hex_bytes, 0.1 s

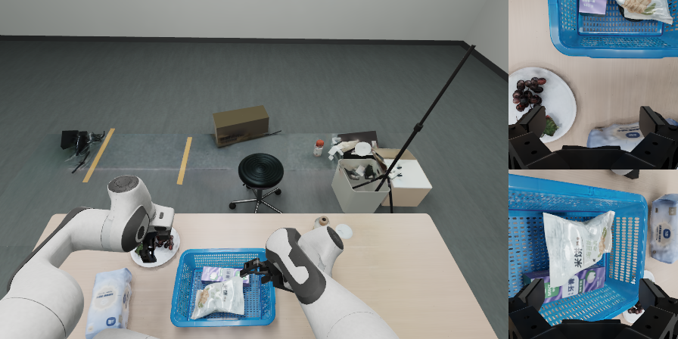R 17 885 340, -64 77 -3, -77 -64 -2, 85. L -303 836 417, 0 100 0, 3 0 -100, 85. Camera 1110, 2 73 68, 100 -2 0

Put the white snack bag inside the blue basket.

done
